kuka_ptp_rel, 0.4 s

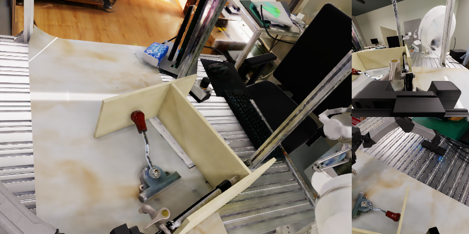R joints -42 152 116 32 -56 2, 580 -327 92, 97 25 -4, 24 -96 -11, 32. Camera 325 -509 765, 45 57 -68, 89 -30 34

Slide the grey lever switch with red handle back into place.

PTP_REL {A1 -0.03, A2 -0.13, A3 -0.13, A4 0.00, A5 0.08, A6 -0.01}
GRIP(32.8)
